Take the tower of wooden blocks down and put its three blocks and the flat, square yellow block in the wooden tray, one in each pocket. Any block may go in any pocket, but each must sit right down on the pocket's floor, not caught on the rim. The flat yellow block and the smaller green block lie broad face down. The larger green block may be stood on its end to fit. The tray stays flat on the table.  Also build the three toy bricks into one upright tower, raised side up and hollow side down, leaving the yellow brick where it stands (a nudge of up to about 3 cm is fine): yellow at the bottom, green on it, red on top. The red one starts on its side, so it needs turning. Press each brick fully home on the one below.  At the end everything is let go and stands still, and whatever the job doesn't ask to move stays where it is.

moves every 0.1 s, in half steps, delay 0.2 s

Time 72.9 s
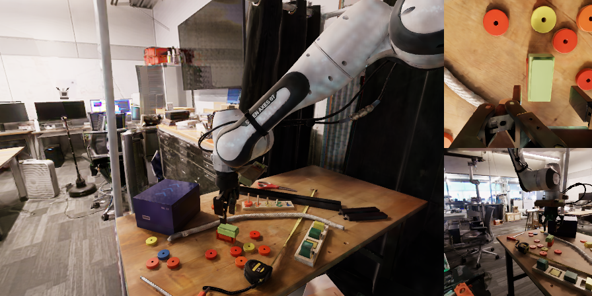C515 R499601410500600501454501411054e581478346

R500516498
R500530498
R500540498
R498546500
R496544502
R494538504
R494534504
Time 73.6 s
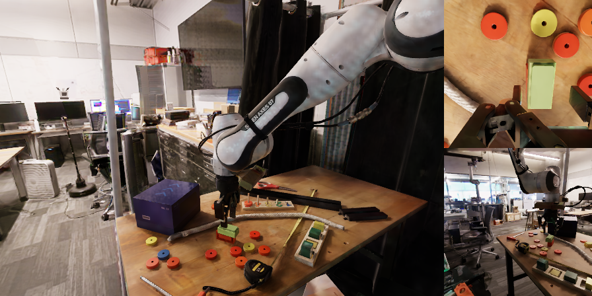C515 R499606410501600499454500411054e580479347

R494524504
R494524504
R494524504
R494524504
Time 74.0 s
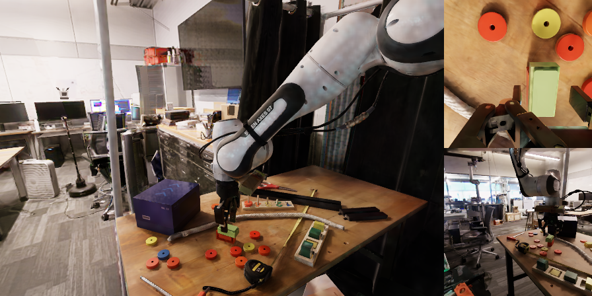C515 R499609410501600499454500411054e579481349

R494522502
R494516502
R496512502
R496510504
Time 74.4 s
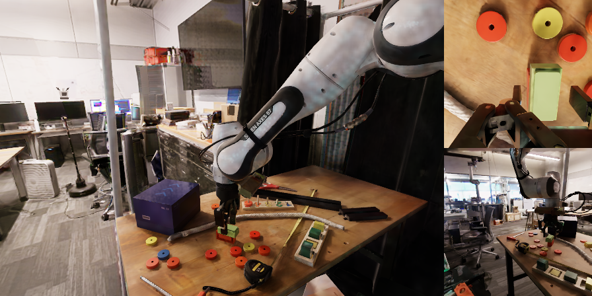C515 R499611410501600499454500411054e579481349

R496508504
R496508504
R498508500
R500508498
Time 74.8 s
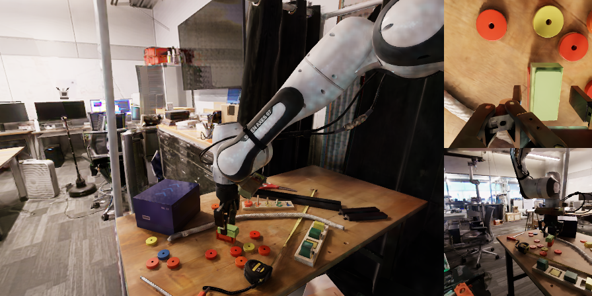C515 R499611410501600500454500411054e579481350

R500504498
hold
hold
hold
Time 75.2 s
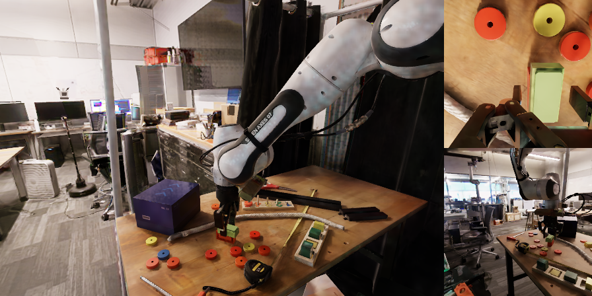C515 R498612410500600501454500411054e579482350

R500498500500500500460
R500498500500500500460
R500498500500500500460
R500498500500500500460
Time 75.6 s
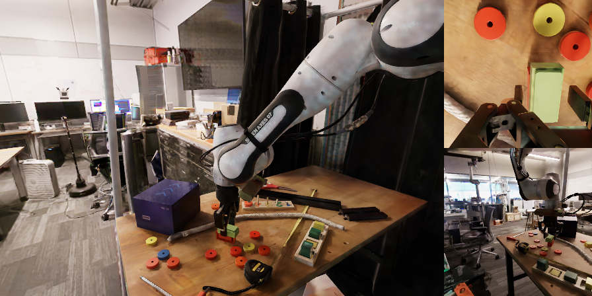C515 R498612410500600501454500411042e579482350

R500498500500500500467
R500498500500500500468
R501476508500504500468
R503454514500508500468
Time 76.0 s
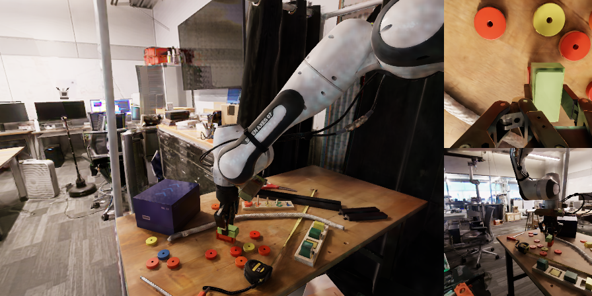C515 R498612410500600501454500411032e579481350

R505448542500522500490
R510448565498536498490
R511460581496548498490
R510474589494552500490
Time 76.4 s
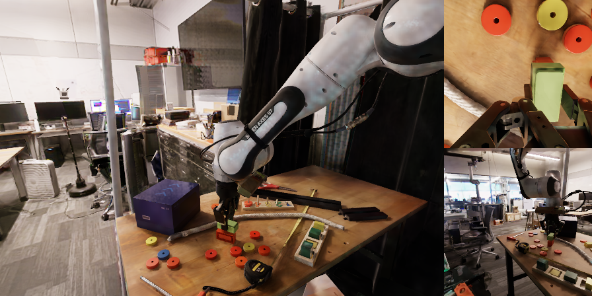C515 R499607415499600503447502415032e579481349

R504488590492554499490
R498500590490554501490
R494506592490554501490
R490508592492554501490
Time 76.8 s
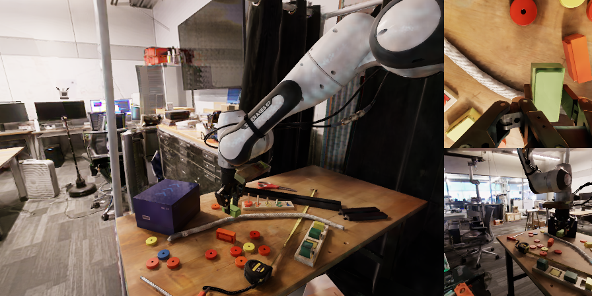C515 R502602429500600504426503433032e579483352

R490508594492556501490
R490506594492556501490
R490508594492556501490
R492510596492554501490
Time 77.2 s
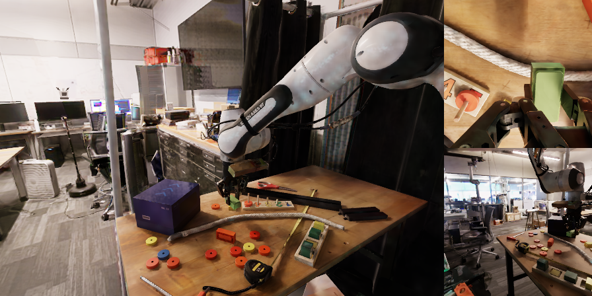C515 R504602444500600504410502456032e577488358

R490516590492552501490
R489520579492546501490
R488524567492538501490
R485520543492526501490
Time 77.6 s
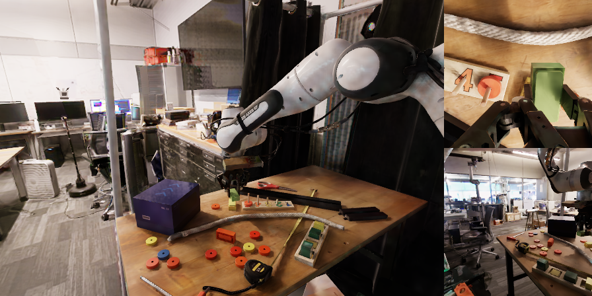C515 R505603459501600504401501483032e573496364

R486524529492520501490
R487528519492516501490
R489528515492514501490
R491528513492514501490
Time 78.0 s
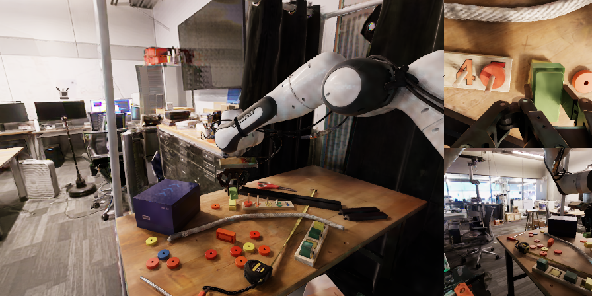C515 R505606464501600504400501494032e571502368

R493526512492512501490
R493524510492512501490e496536524
R493522510492510501490
R495522510492510501490
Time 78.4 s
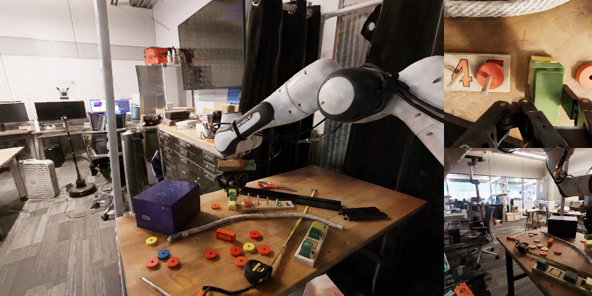C515 R504609466501600504400501499032e570505369

R497518508492508501490
R500514506492504501490
R500510502492502501490
R500506500492502501490
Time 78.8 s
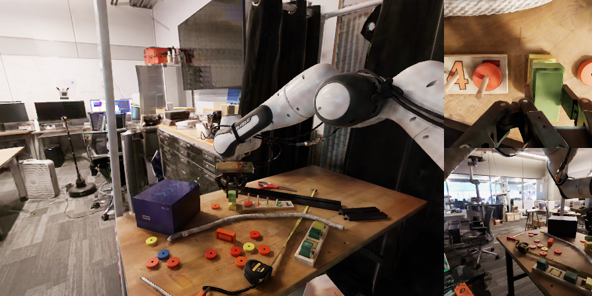C515 R504610467501600504400501502032e570507370

R498506498492502501490
R498506498492502501490
R498506500494500502490
R498506500
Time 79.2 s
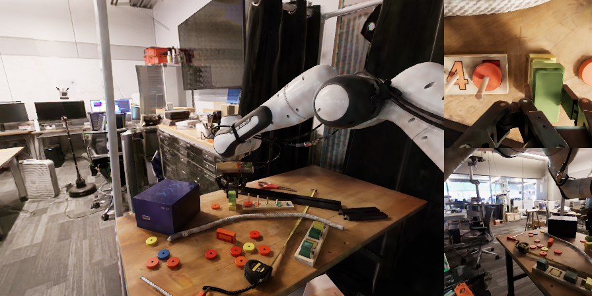C515 R504611467501600502400501503032e570508371

R498504500
hold
hold
hold
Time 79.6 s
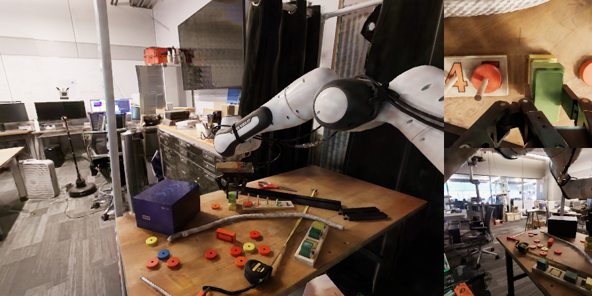C515 R504612467500600501400500504032e570509372

hold
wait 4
R502504498
R502508498
R502512498
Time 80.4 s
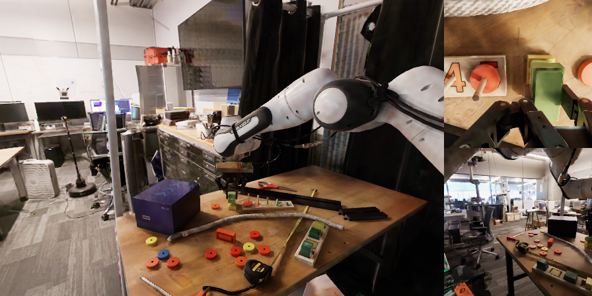C515 R504612467500600501400500503032e570509372

R502516498
R502514498
R502512498
R502508500
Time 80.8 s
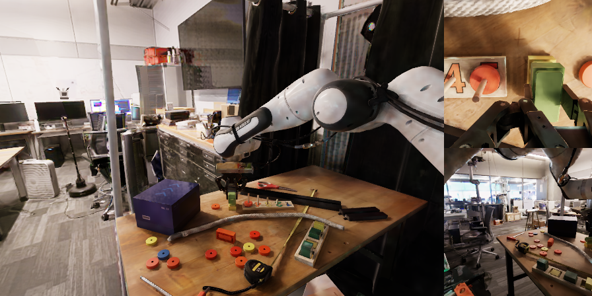C515 R504613467500600500400500503032e570510372

R502506500
R502506500
R502506500
R502506500
R500504502
hold
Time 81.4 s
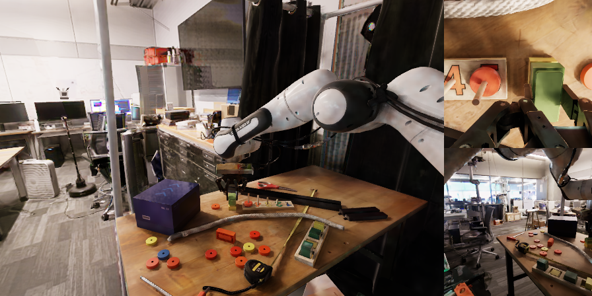C515 R504613467501600500400501503032e570510373

hold
hold
hold
hold
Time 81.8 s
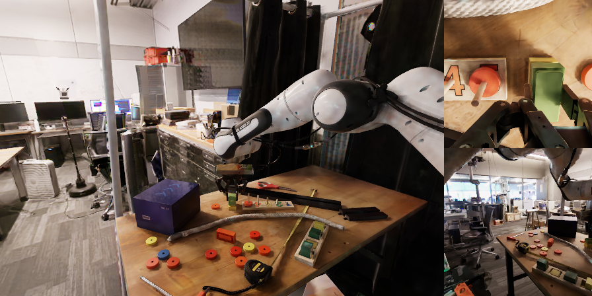C515 R504614467500600501400500503032e570510373

hold
hold
R500500498
R500502498
hold
R500504498
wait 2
R500504500
R500506500
R500510500
R500514500
R500516500
R500518500
R500518500
R500518500
R500518500
R500518500
R500518500
R500518500
R500516500
